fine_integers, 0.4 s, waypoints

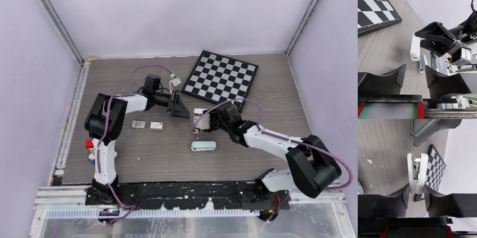R 316 -122 90, 62 48 -62, 71 -1 71, 39. L 328 -14 92, -17 -97 -19, -70 -2 72, 55. Camera -176 -5 948, 48 3 -87, -1 -100 -4
31568,-12222,8978,16817,20578,12538,3860,32763,-1415,9185,15931,-7935,4224,5517

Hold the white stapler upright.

31468,-12263,8825,16881,20613,12505,2812,32577,-4080,8570,15550,-8073,4148,5628
